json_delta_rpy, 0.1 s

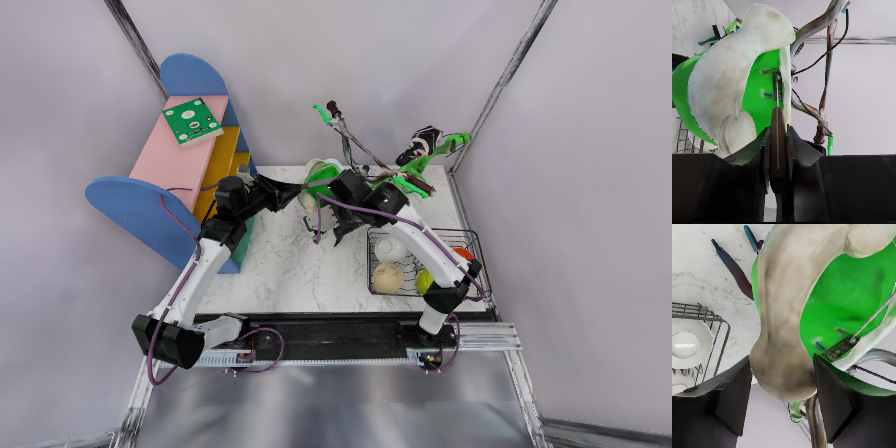R 302 -42 325, 47 33 -82, 73 38 57, 56. L 349 110 363, 77 -60 -22, 11 -21 97, 13. Camera -137 -7 960, 52 0 -85, -1 -100 0

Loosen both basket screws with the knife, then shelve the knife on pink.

{"right": {"grip": 0.18}, "left": {"position": {"x": -0.3, "y": 0.2, "z": -0.8}, "rotation": {"roll": -2.7, "pitch": 3.3, "yaw": 1.1}, "grip": 0.00}}
